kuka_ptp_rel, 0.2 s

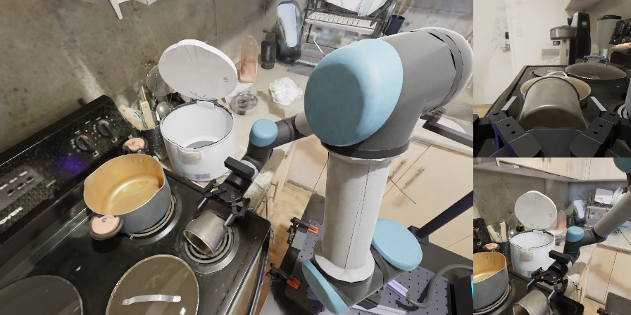R joints -216 -71 122 -61 -32 -172, 424 116 298, 8 99 -9, 100 -8 0, 85. Camera 222 343 885, 32 -58 -75, -88 -48 0

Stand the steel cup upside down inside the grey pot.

PTP_REL {A1 0.19, A2 0.68, A3 0.42, A4 -1.15, A5 0.18, A6 0.06}
GRIP(85.0)
